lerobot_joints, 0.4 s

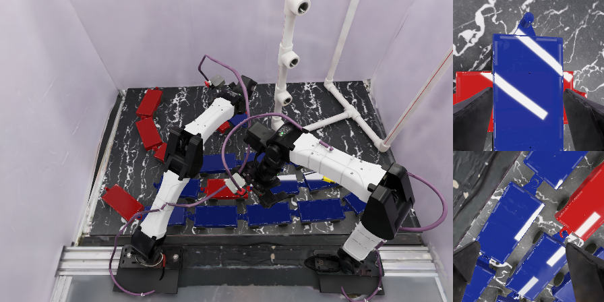R joints 50 95 84 -73 -31 -77, 160 -28 167, -33 40 -85, 78 63 -1, 91. L joints -31 147 135 -45 -42 -64, 566 80 87, 69 37 -62, 63 -74 25, 74. Camera -175 15 939, 53 6 -84, 4 -100 -5
{"right_j1.pos": 49.5, "right_j2.pos": 94.9, "right_j3.pos": 83.9, "right_j4.pos": -73.0, "right_j5.pos": -30.9, "right_j6.pos": -77.0, "right_grip.pos": 99, "left_j1.pos": -30.5, "left_j2.pos": 146.8, "left_j3.pos": 135.1, "left_j4.pos": -45.0, "left_j5.pos": -42.3, "left_j6.pos": -63.8, "left_grip.pos": 80}

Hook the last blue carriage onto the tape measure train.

{"right_j1.pos": 49.5, "right_j2.pos": 94.9, "right_j3.pos": 83.9, "right_j4.pos": -73.0, "right_j5.pos": -30.9, "right_j6.pos": -77.0, "right_grip.pos": 100, "left_j1.pos": -30.4, "left_j2.pos": 140.7, "left_j3.pos": 134.6, "left_j4.pos": -45.2, "left_j5.pos": -42.3, "left_j6.pos": -63.7, "left_grip.pos": 64}
